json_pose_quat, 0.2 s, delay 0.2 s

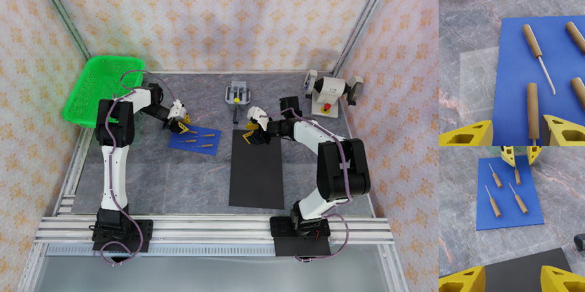R 323 -138 130, 26 80 -54, 95 -32 -2, 35. L 423 102 33, -15 -82 -56, -98 20 -4, 31. Camera -187 -30 928, 49 0 -87, -2 -100 -1
{"right": {"position": [0.323, -0.138, 0.130], "rotation": [0.286, -0.714, -0.510, -0.385], "gripper": 0.035}, "left": {"position": [0.423, 0.102, 0.033], "rotation": [0.354, 0.550, -0.690, 0.310], "gripper": 0.031}}

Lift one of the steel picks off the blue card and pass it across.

{"right": {"gripper": 0.034}, "left": {"position": [0.411, 0.102, 0.011], "rotation": [0.378, 0.552, -0.680, 0.299], "gripper": 0.030}}
